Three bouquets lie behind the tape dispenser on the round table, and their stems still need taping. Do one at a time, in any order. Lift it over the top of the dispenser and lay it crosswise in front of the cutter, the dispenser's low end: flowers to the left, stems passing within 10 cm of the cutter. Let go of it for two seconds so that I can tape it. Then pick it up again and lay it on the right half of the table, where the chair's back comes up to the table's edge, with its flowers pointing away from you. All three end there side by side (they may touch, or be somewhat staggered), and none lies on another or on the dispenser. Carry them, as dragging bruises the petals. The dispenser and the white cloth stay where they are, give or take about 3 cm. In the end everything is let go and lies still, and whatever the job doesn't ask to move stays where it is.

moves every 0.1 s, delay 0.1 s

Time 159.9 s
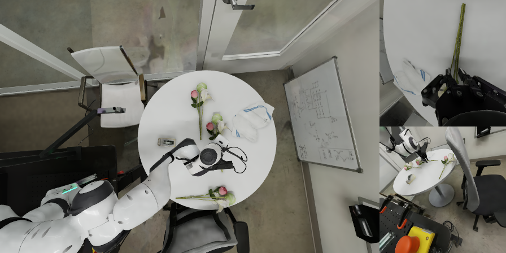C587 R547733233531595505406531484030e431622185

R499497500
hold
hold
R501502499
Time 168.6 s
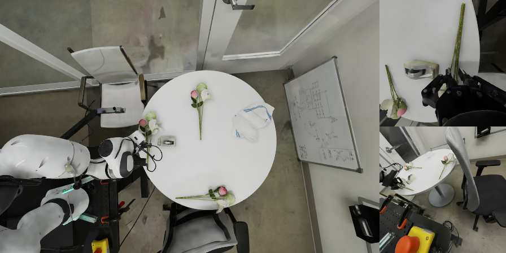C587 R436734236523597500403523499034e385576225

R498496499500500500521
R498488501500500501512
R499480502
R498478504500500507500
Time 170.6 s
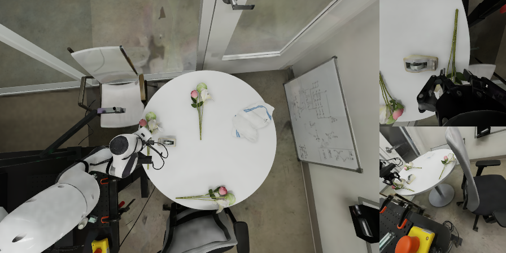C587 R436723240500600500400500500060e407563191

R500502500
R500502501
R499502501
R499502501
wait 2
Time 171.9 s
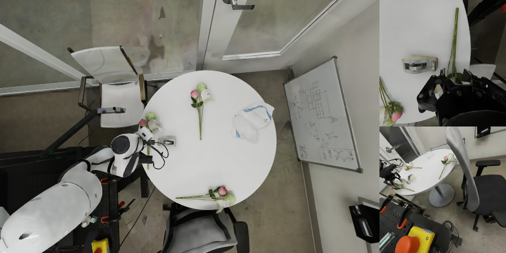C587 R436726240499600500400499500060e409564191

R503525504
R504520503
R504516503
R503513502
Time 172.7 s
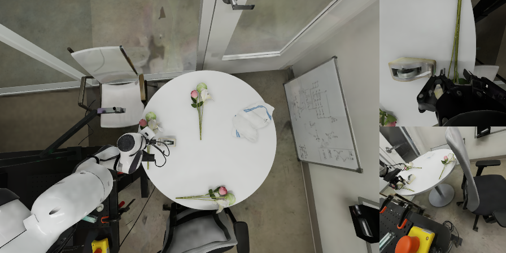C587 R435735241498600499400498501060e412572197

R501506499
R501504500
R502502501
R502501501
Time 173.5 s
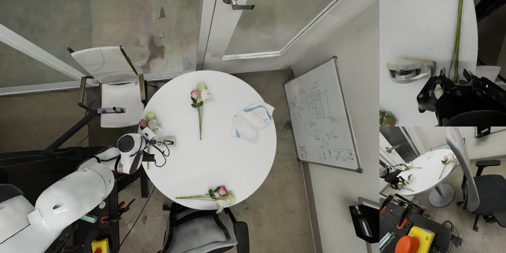C587 R436737241499600500400499501060e412573198

hold
hold
hold
hold
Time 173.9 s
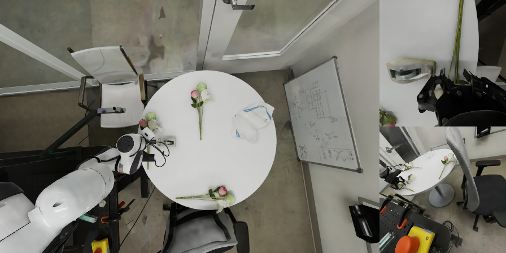C587 R436737240500600500400500500060e412573199

R500499500500500500460
R500499500500500500460
R500499500500500500460
R500499500500500500460
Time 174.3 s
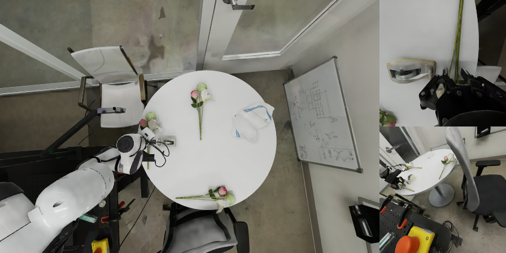C587 R436737240500600500400500500041e412573199

R500499500500500500464
R500499500500500500468
R500500500500500500469
R500500500500500500469
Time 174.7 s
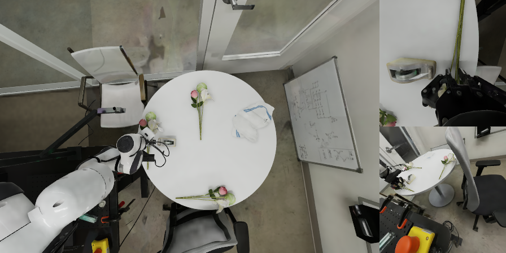C587 R436737241500600500400500500031e412572198

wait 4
R499493499
R498486498
R496469497
R495452496
R494437493
R494428489
R494443486497499501490
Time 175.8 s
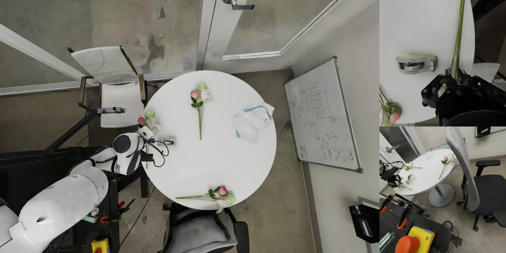C587 R436725243501600503400501502031e409566193

R492462485497498501490
R490480485497498502490
R489491488497499502490
R491495490497499503490
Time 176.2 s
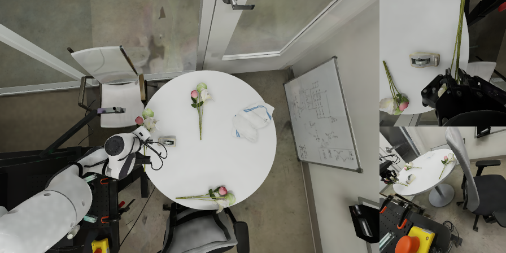C587 R437717242502600502400502501031e405558188

R493494492498499502490
R496493494
R499493495
R500495497
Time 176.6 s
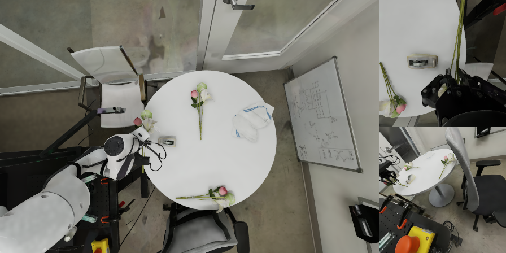C587 R435716240500600501400500501031e404557187

R500498499
hold
hold
R500502501
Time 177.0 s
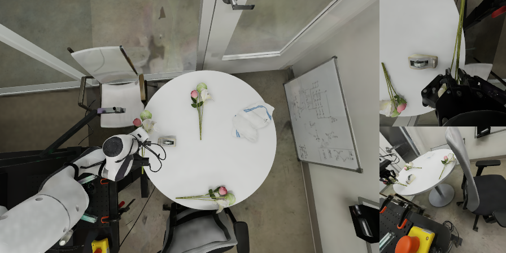C587 R435715239500600500400500500031e403556186

R500502501
R501502502
R501502502
R501502502
R501502502
R501502502
R505501499500502500490
R510501497500504500490
R522501490500510500490
R534500484500515500490
R543501479500519500490
R547501477500521500490
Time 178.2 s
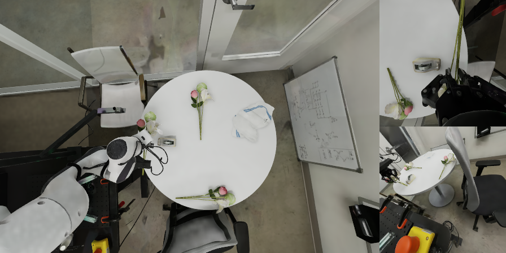C587 R440715237500600500400500510031e404556184

R542503480499519500490
R541504482499520501490
R541505483500521501490
R539505485500519501490
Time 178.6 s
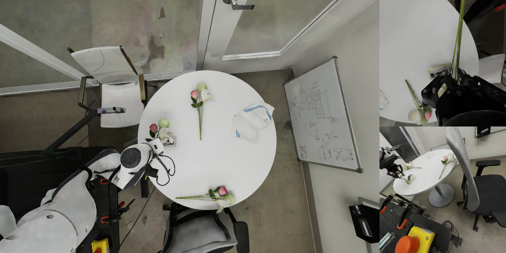C587 R453713230500600500404500529031e406557180

R541505482500520500490
R543505481499521500490
R540506483499520500490
R541505482499520501490
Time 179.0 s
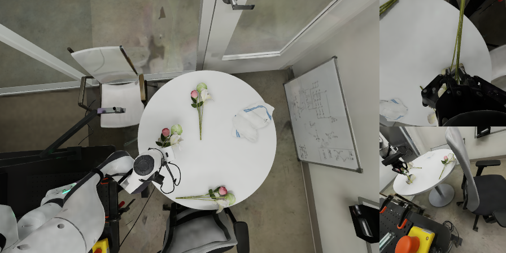C587 R464713224500600500411500546031e409559178

R543506482500521501490
R540506483500520501490
R542506481500520500490
R544506480499521500490
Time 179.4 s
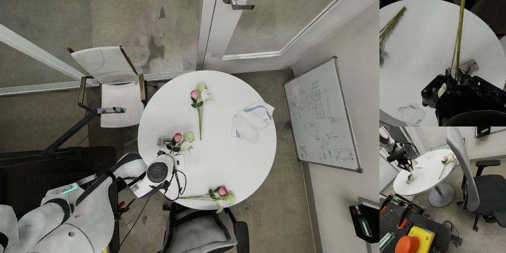C587 R476712219500600501422500562031e412561176

R541506482499520501490
R543506482499521501490
R544506481499521501490
R542507482499520500490
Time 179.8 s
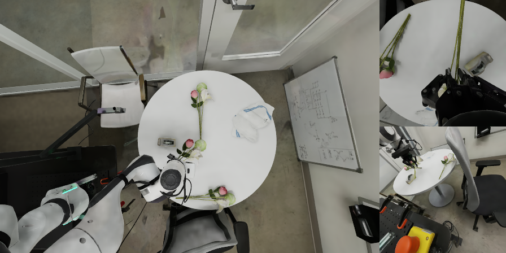C587 R487712213500600501435500576031e415565174

R543507480499520500490
R545507479499521501490
R542507481499520501490
R544507480500521501490
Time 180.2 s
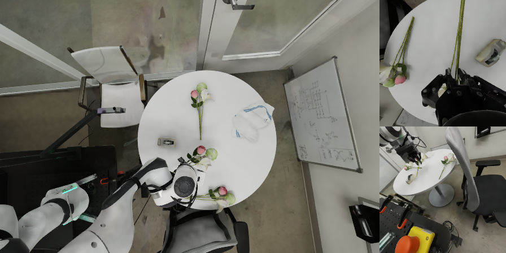C587 R498711207500600500450500587031e418568173

R546508479499522500490
R543508480499520500490
R544511479499520501490
R545515479499521501490
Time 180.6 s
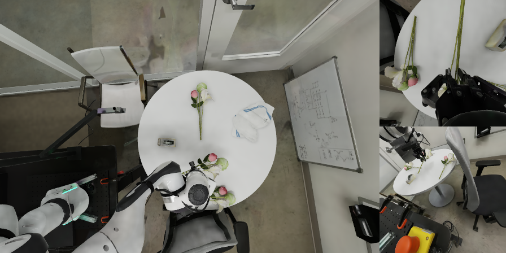C587 R510711201501600501468499595031e422574172

R538515482499517501490
R533527483499515500490
R529538484499513500490
R521534488499510501490
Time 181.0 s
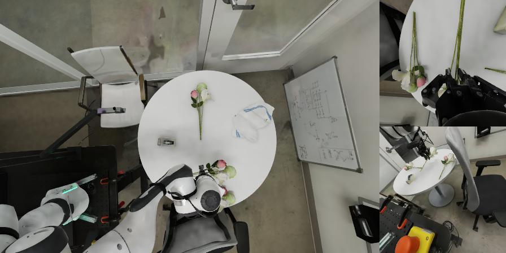C587 R520714197500600501483499599031e426581172

R515538490499507501490
R511537492499505501490
R509535492498504500490
R508527493498503500490
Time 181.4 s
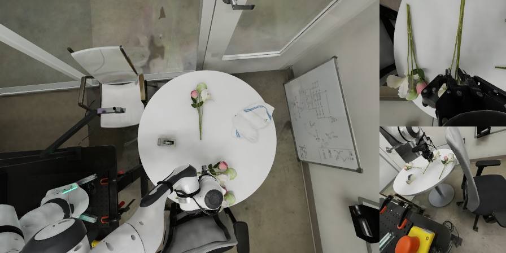C587 R522723195499600501488499599031e429589171

R509524493498503499490
R509521494498503499490
R508520494498502498490
R508520494499502498490
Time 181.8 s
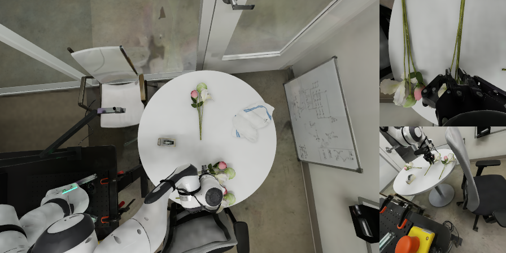C587 R523729194498600501489499599031e431594172

R507517494499502498490
R508516494499502498490
R508516493498502498490
R508516493498502498490
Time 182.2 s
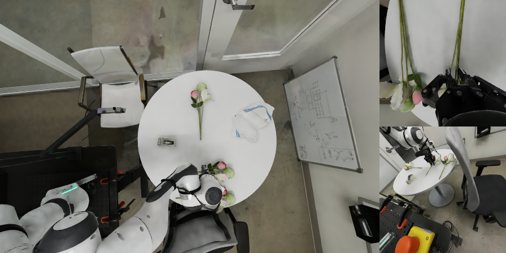C587 R522732194498600501489499599031e431596172

R508516494498502498490
R507514494499502498490
R507511495499502498490
R507509495499502498490
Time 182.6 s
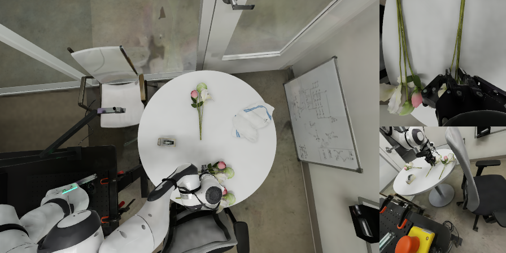C587 R523734193498600501489499599031e432598172

R507508495499501497490
R507507495499501498490
R506508495499501498490
R505507495
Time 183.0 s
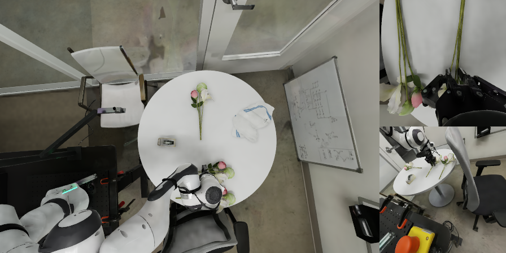C587 R523735193498600501489499599031e432599172

R504506497
R503503498
hold
hold
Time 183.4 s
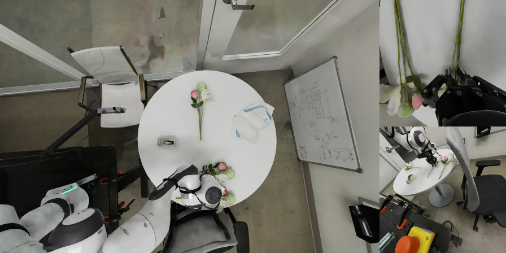C587 R524736192500600501490499600031e432601172

hold
hold
hold
hold
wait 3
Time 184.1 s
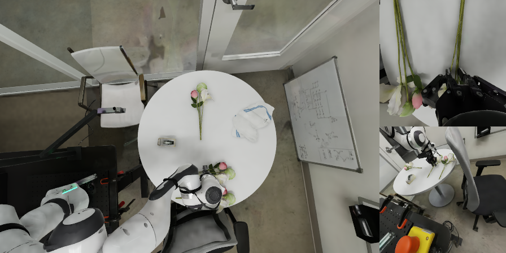C587 R525736192500600501490499600031e432601172

hold
R499499500499500500530
R498498500499500500530
R498497500499500500530
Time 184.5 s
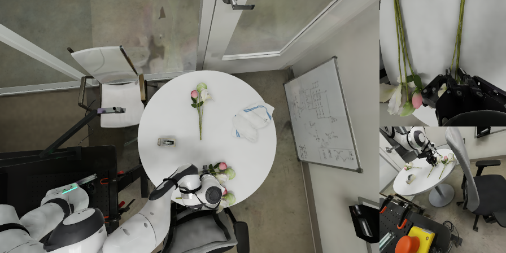C587 R525736192500600500490500600035e432601172

R498496500500500500521
R499488500500500500512
R499480499
R498463503500499500484
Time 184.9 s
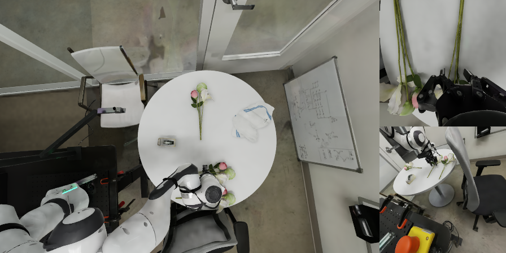C587 R525736192500600500490500600061e432600172

R495450506499497501484
R489453519498491502488
R483461531496485502500
R480476541496479502500
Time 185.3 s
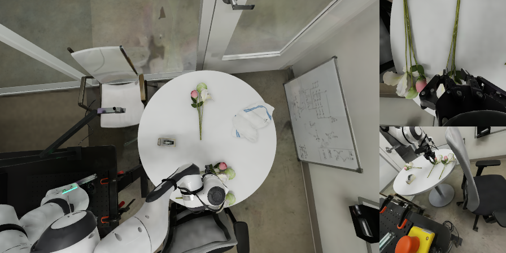C587 R528725195503600499487502599045e431595173

R478489546496476502500
R481496536497480502500
R483498534497479502500
R486498534497478502500
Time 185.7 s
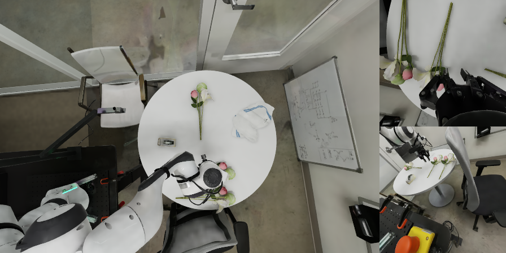C587 R525721209504600494468507594045e428591180

R488498529497481502500
R489498533497480501500
R491498538497478500500
R493498532498481500500
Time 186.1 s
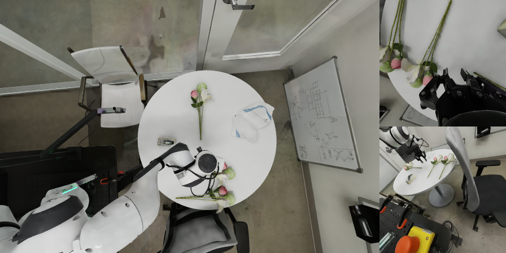C587 R522721219506599491451511586045e427591185

R494499536498480500500
R496500539497478499500
R497501533498481500500
R497503538498480499500
